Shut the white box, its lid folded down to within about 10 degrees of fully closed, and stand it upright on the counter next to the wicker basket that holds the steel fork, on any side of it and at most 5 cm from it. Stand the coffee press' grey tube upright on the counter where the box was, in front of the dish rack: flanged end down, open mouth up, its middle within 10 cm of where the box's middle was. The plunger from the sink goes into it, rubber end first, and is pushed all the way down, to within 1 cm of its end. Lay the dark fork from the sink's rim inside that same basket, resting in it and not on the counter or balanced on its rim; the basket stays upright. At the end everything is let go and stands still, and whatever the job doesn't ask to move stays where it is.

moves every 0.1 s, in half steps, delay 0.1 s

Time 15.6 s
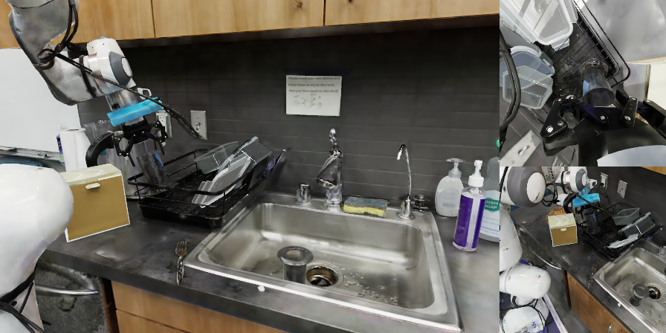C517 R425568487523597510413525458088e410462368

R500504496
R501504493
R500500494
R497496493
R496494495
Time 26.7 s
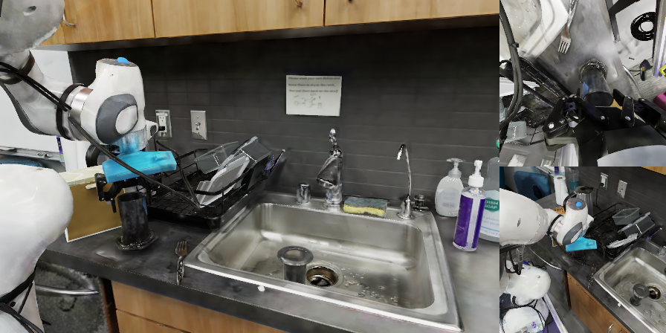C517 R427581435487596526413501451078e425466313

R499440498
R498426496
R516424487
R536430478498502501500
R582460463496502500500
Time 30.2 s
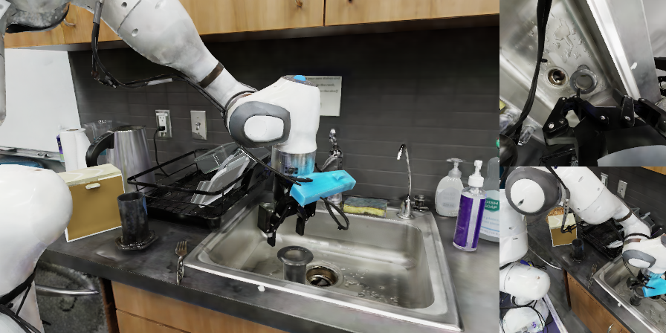C517 R518595414494599509416500446078e426468377

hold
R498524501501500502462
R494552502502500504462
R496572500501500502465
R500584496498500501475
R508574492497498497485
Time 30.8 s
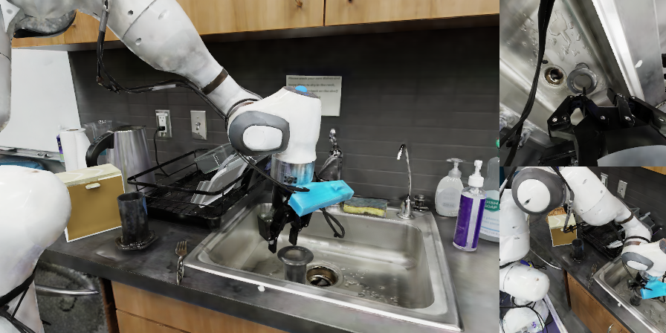C517 R516602415490599512416498446046e428470381

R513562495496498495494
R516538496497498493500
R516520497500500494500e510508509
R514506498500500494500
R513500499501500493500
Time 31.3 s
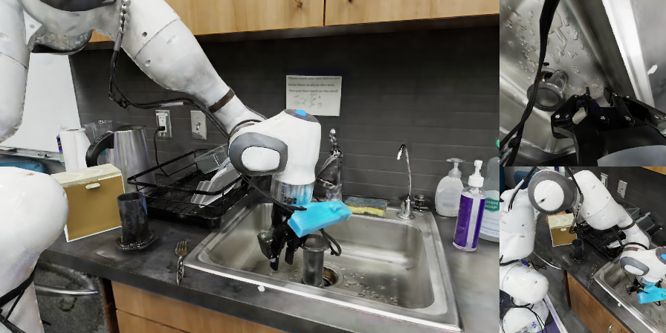C517 R516611415490599509416497446040e430474387

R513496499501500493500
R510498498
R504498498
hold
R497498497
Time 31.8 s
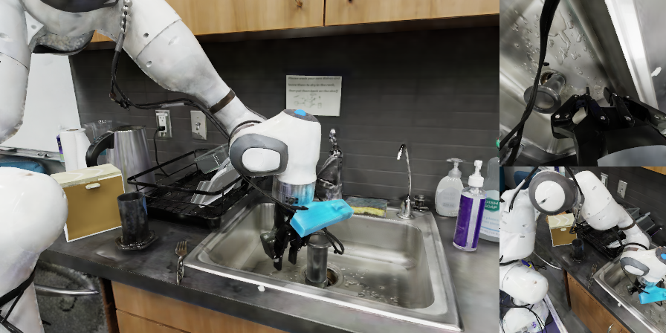C517 R518610415493599510416500446040e430474387

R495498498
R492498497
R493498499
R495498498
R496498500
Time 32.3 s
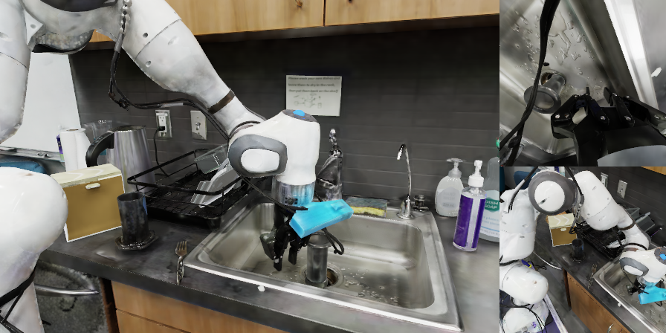C517 R518610415493599510416500446040e430474387

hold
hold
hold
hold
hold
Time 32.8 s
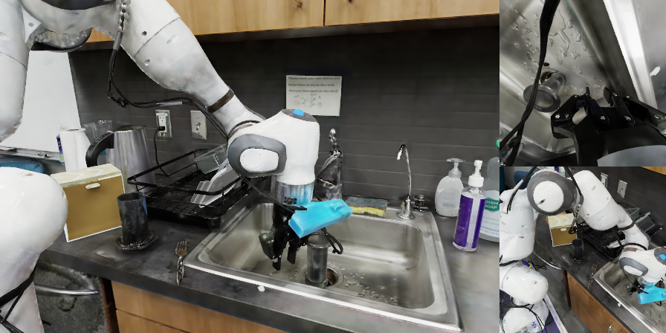C517 R517610415493599511416500446040e430473385

R509486496510500498500
R517472495524500496500
R547458498541504504500
R571446503556508514500
R597442514561510526500
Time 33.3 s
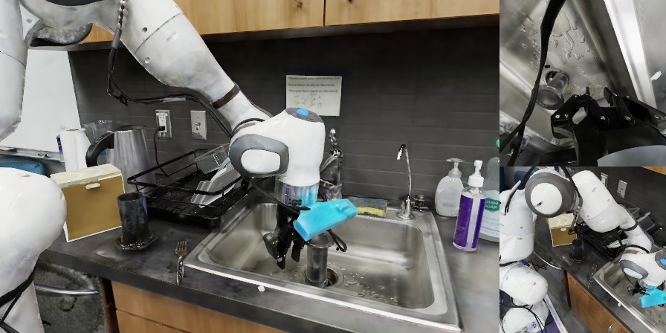C517 R522607413493597523416507447040e435473382

R616442527561510533500
R623452555557506537500
R622474574550504536500
R608504596539500536500e638620535
R596526609530496535500
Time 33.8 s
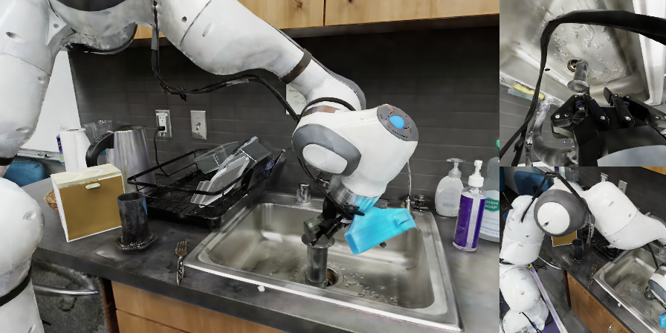C517 R541592418480579558410509457040e451479377

R574536603522496532500
R560536590516496528500
R537532562509498522500
R520526543504498516500
R508522529501498513500
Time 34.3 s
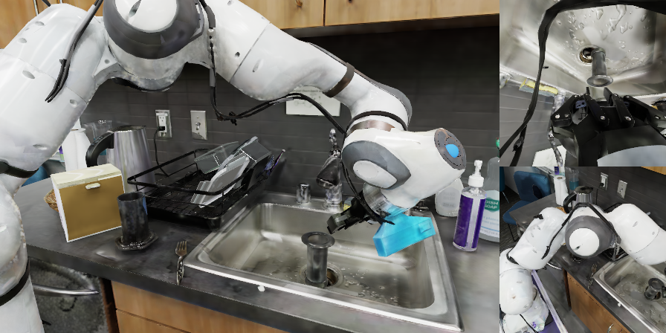C517 R552595429471570565410504456040e465491379

R501518523503498512500
R496516521503500512500
R495518519503500512500
R497522514499500509500
R498520512499500507500
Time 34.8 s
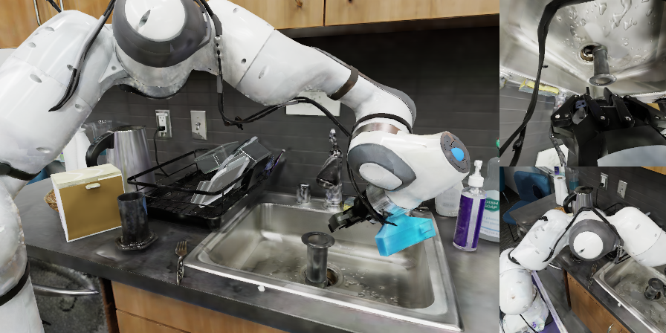C517 R552595431468568566410501456040e467494379

R500512506
hold
R501494497
R500492496
R500492496
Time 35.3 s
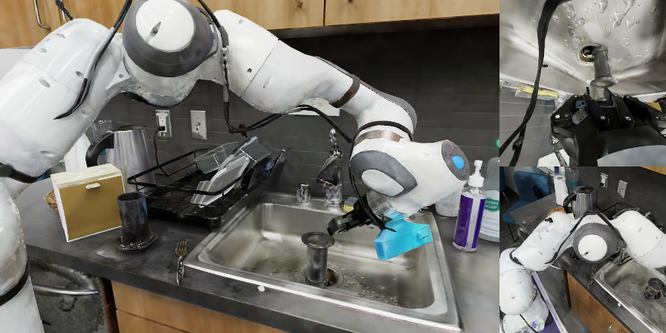C517 R552598433467568565410499455040e468497381

R498494496
R497496497
R496496500
R496496500
R494496500
R496496500
R496498500
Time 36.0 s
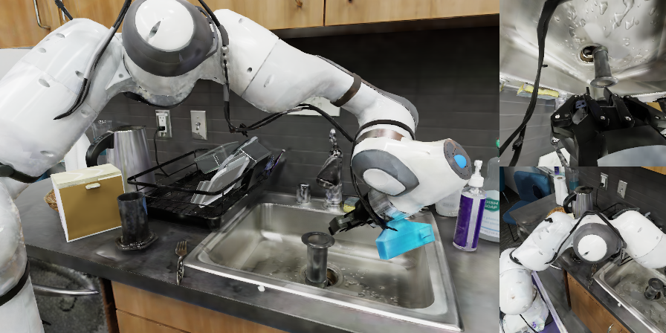C517 R552597432467568565410499456040e468497380

R494500500
R493500499
R493502499
R495502498
hold
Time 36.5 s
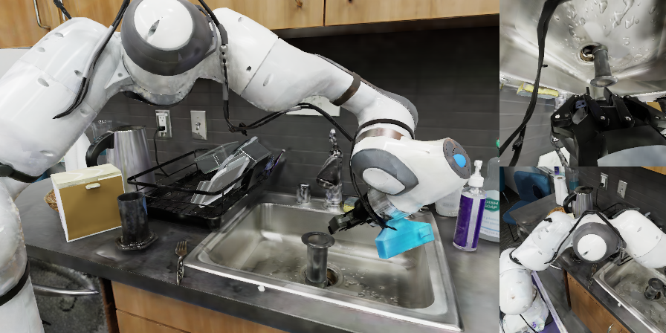C517 R552597432467568566410499456040e468496380

hold
hold
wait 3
R493510514
R484520529
R478532540
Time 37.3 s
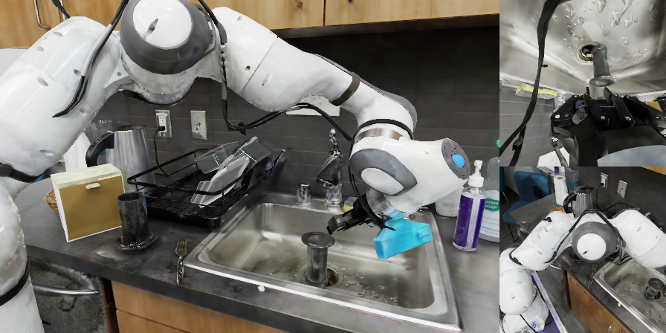C517 R551597433466568565411499455040e467496381

R478542546
R484548544
R491550536
R498550527
R504548520
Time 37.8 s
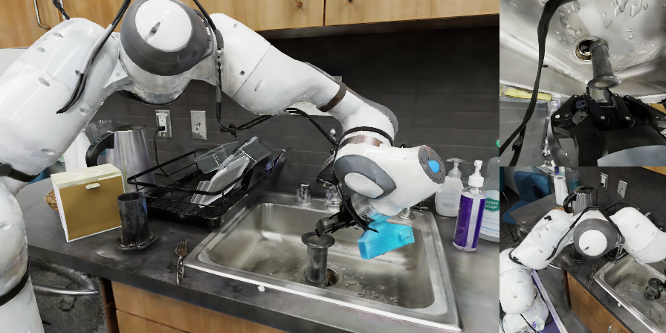C517 R545603440466568564411497455040e466497384

R508538514504500494500
R510530509502500495500
R509528507
R512522508
R512520508
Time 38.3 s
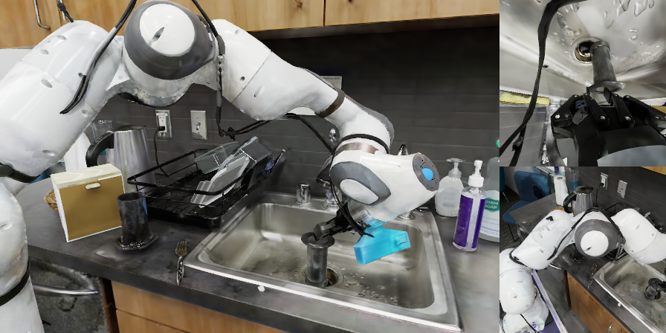C517 R545606440466568565410498456040e466498385

R512518508
R509518507
R509512505
R508504503
R510498502
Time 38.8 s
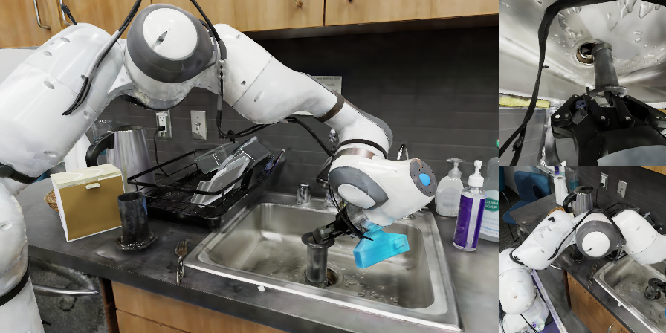C517 R545609441467569565410499456040e466499385

R509494501
R507494501
R502496499
R498500501
hold
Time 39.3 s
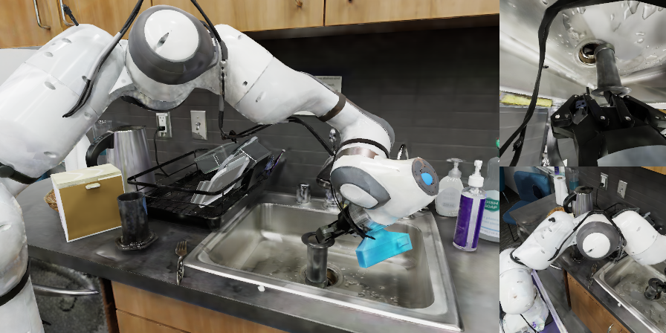C517 R547608441468568566410501456040e467499385

R496502500
hold
hold
hold
hold
R499498498501500502460
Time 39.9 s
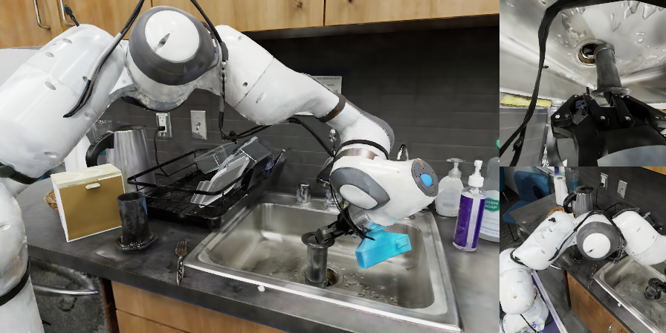C517 R547608441468568565410500456040e467500385

R499498498501500502460
R497498499501500502463
R498498501501500502473
R496498502500498500476
R498498501500498500476
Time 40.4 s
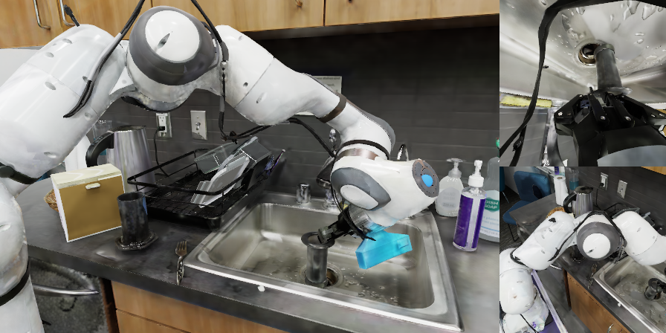C517 R547608441468568566410500456024e467499385

R498498501500500500476
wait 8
R502480490
R504464479501498502490
R479452450512496508490
R452446422520492516490
R416440409525492518490
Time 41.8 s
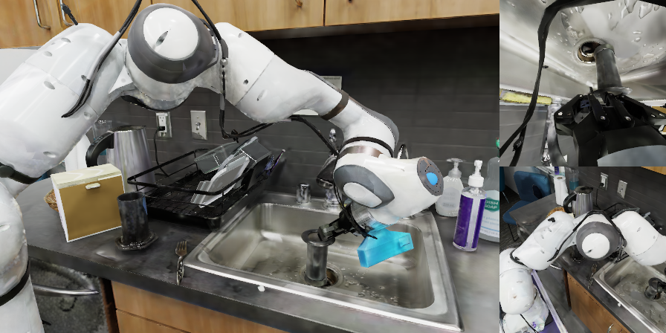C517 R545604438464565567411499454024e467497383

R387438407524492516490
R362426426520492511490
R345416446515492505490e415376436
R337402469509492501490e391364431
R333394484506492498490
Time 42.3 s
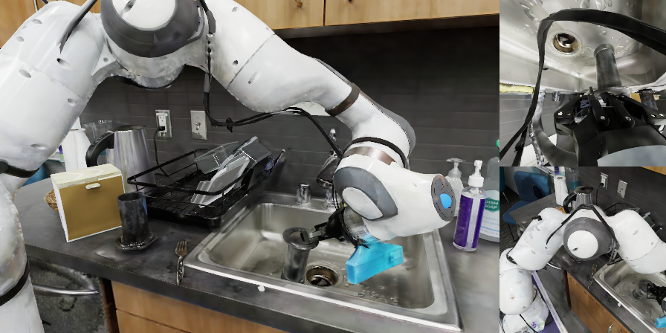C517 R527594424455554571414496449024e461486374

R335390495504492494490
R338392501501492493490
R341394504500494494490
R346394506498494494490
R352392508498496494490
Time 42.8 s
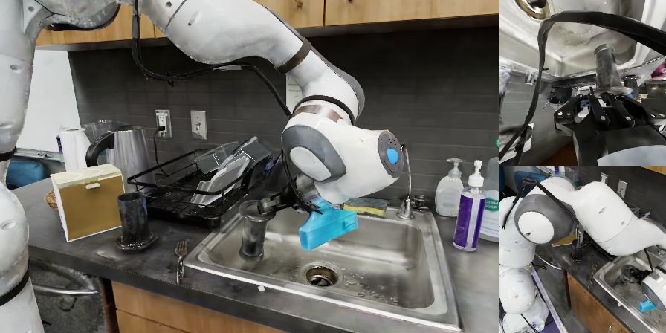C517 R502575426450554568419498442024e442468361

R357392510496496495490
R358392514496494495490
R359394516496494495490
R358398518498494494490
R360402518498494494490
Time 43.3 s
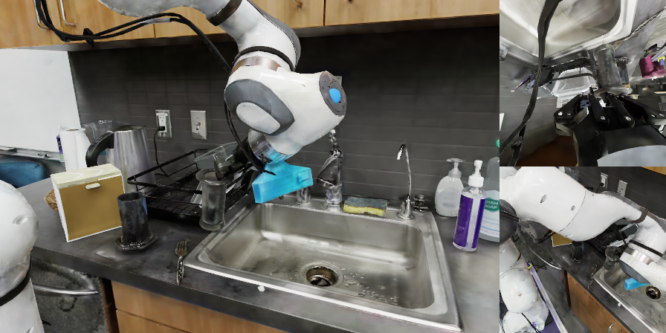C517 R479555431446555563423498436024e422460342

R357408517498492496490
R357414517498492496490
R355426517498490496490
R354436518499490498490
R356456519499490498490
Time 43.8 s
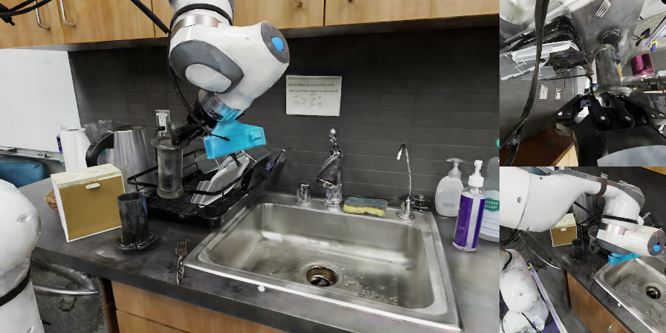C517 R454538436440555558430499429024e408461326

R359472520503490501490
R390502516503494501490
R421524514
R457538507
R480540504503506503490
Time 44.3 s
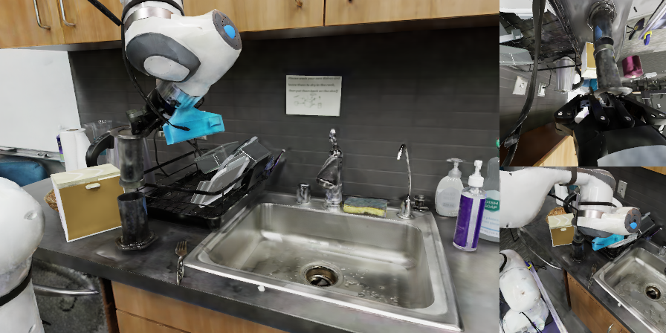C517 R434537439436556553436499423024e402463318

R491528504503506501490
R496516506504504500490
R499508507506504500490
R499506507506504500490
R499506507506504500490
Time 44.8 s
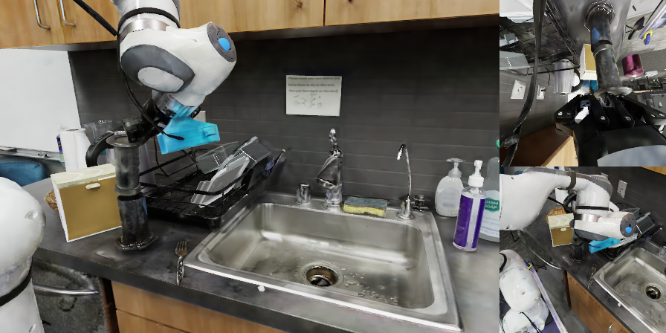C517 R433540439436555553435497424024e402463318

R500506506506502498490
R500504504
hold
hold
hold
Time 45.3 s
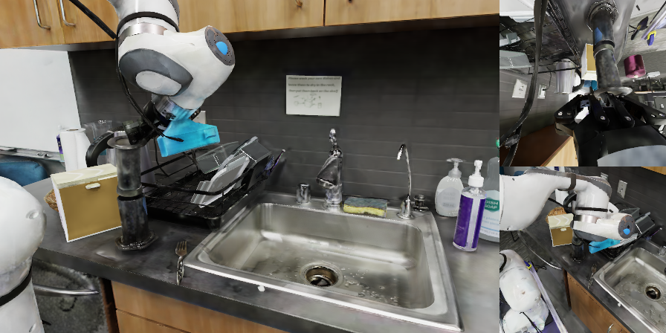C517 R433541440437555555434499425024e402463318

hold
hold
hold
hold
hold
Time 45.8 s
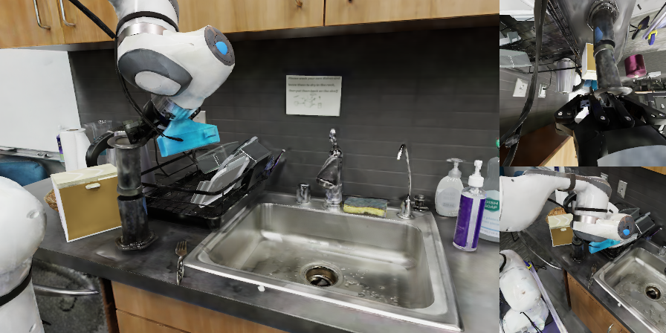C517 R433540439437555555434500425024e402463317

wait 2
R498510501496500502490
R499518503
R501526502494500500490
R505530502493500499490
R504526505490500496490
R501520508488500492490
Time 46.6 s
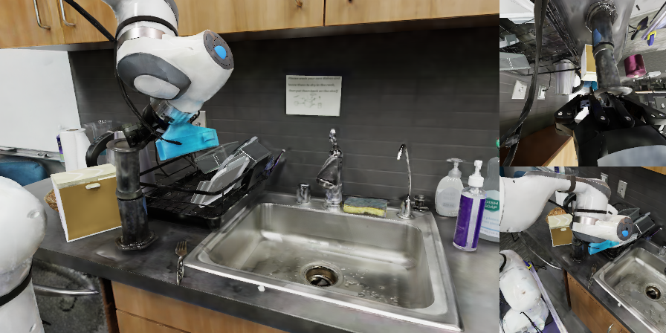C517 R433543439437555555434499425024e402463317

R496518510486498488490
R492516512483498485490
R491516510481500486490
R491516510480500484490
R493522509480500484490
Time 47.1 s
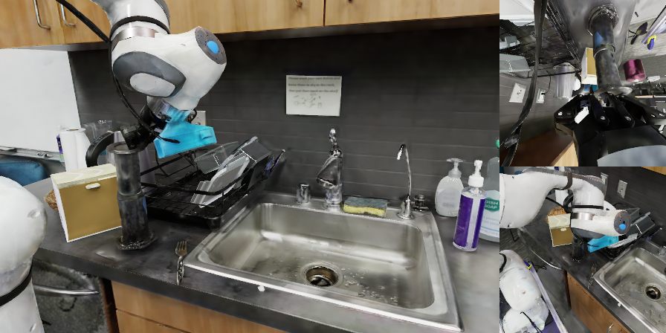C517 R431544441440561552434500425024e401463318

R492528508480500484490
R496538506482502488490
R501546502485502489490
R504546498486500493490
R507546495486500493490
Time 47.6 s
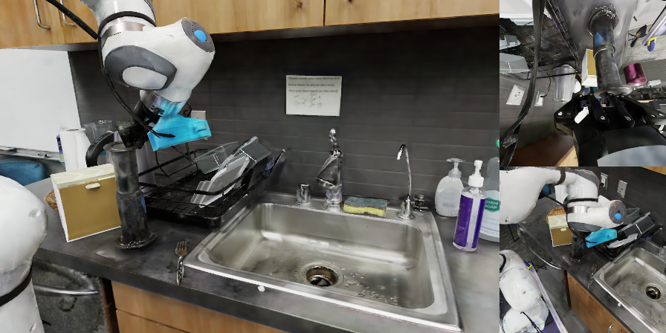C517 R429544443443565551434500425024e400463318

R508546494486500493490
R508546494486500493490
R508546492486500493490
R506546493487500495490
R506546493487500495490
R506546493487500495490
R506546493487500495490
R506546493487500495490
R506546493487498495490
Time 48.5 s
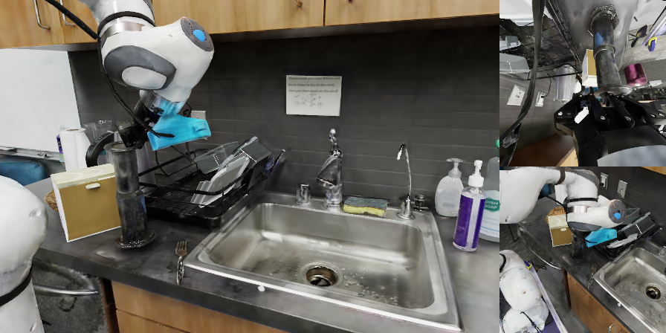C517 R430544444444565551433500426024e400463318

R505546491487498495490
R505546491487498495490
R500500500500500500490
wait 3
R505500496
R509500490
R512500486
R516500480501500502490
R518500475
R518500471
R515504470
R514506470
R505512476497494497490
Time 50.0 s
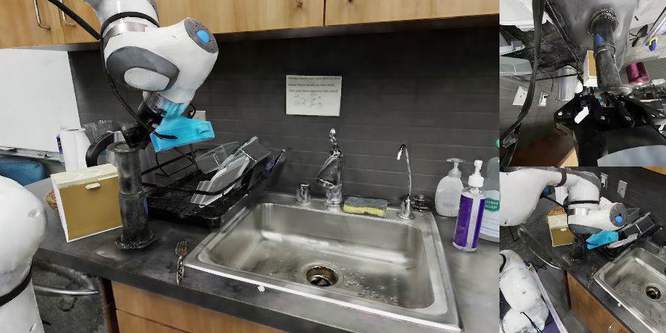C517 R432544442444564552432500427024e400463317

R501516482491494495490
R499522487491494493490
R498526490488496492490
R501526491488496492490
R502526490489498494490
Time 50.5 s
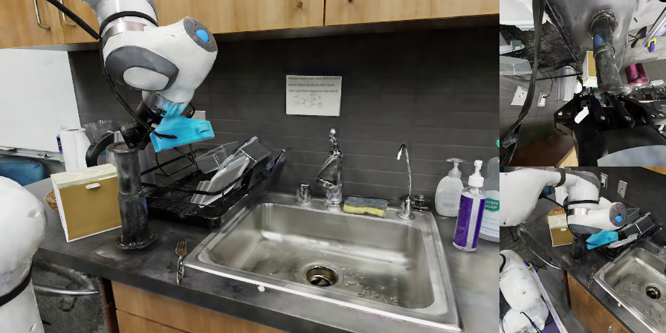C517 R431544442444565551433501426023e400464317

R504526490489498494490
R506526489490500496490
R506526489490500496490
R506526489490500496490
R506526489490500496490
R506526489490500496490
R506526489490500496490
R506526489490500496490
R506526489490500496490
R506526489490500496490
R506526489490500496490
R507518486492500497490
R506510484494500496490
R507502482497500497490
R509496479499500498490
R509496475504500500490
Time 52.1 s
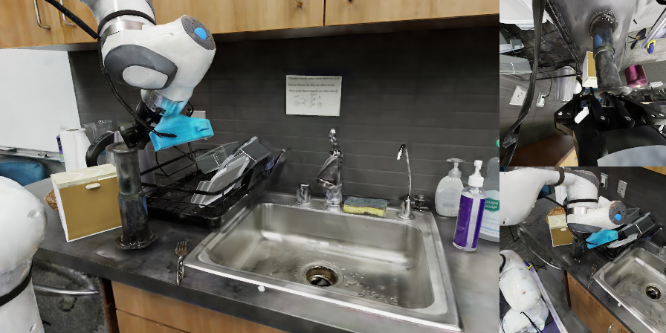C517 R431544442445566551433501426023e399464316

R510494472507500501490
R509496475505498502490
R506496478
R504496483
R503492486
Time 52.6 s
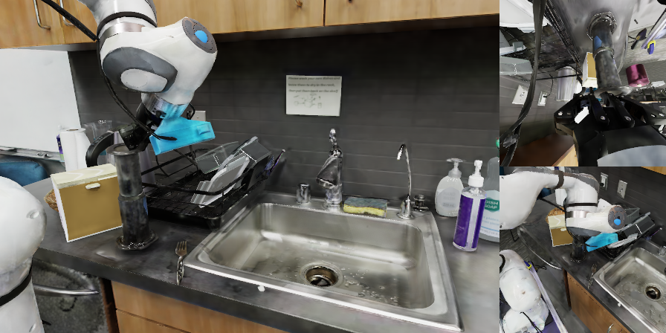C517 R432545439445565553432502426023e398464315

R502488490
R504486490
R502486490
R501486493
R500488496
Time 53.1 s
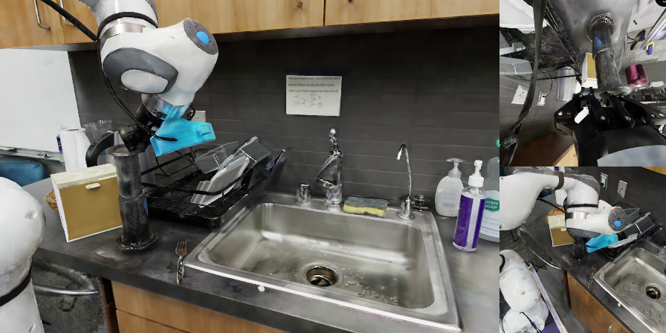C517 R432545438444564553433502426023e398465315

R500492500
R501496502
hold
hold
hold
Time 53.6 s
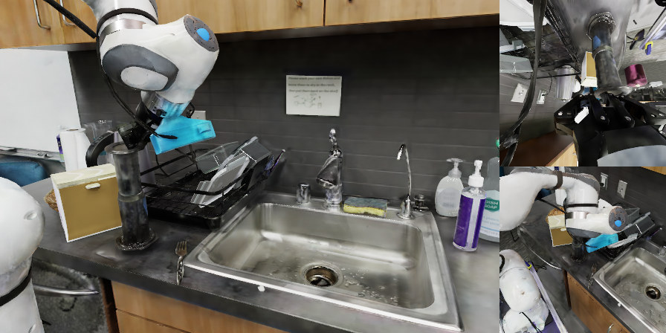C517 R432543438444564553433503425023e397465314

hold
hold
hold
hold
hold
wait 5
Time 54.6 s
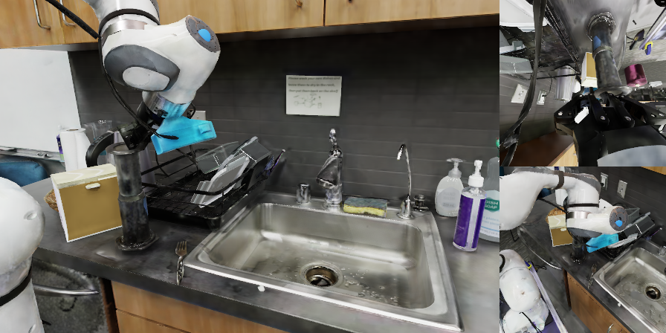C517 R433544438444564552433502425023e398464315

hold
R499504503
R501510502496500500490
R500514504493500499490
R499518507492500497490
R496518510490502498490
R495518513490502496490
R494520516489502494490
R494524516486502493490
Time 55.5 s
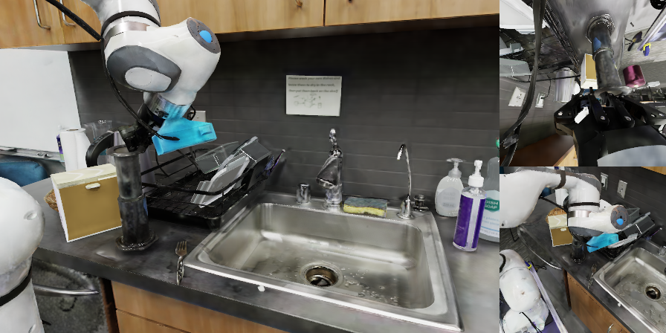C517 R432545439443566549434500425023e399464317

R497524512488504492490
R499522509491504493490
R502522504493504494490
R503522501494504496490
R503522501494504496490
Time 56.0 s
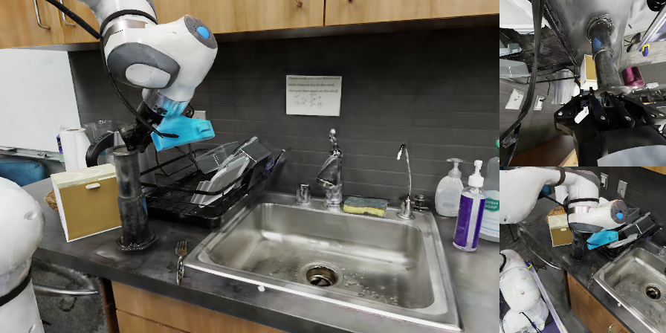C517 R431546440444568548435499424023e399463318

R503522501494504496490
R501522502494504496490
R500522500496502495490
R501520497
R501520497
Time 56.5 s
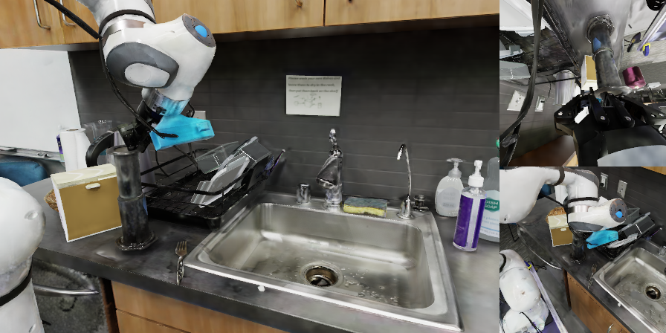C517 R431546441445569547433498426023e399463319

R501520497
R501520497
R501520497
R499512498
hold
R499494498
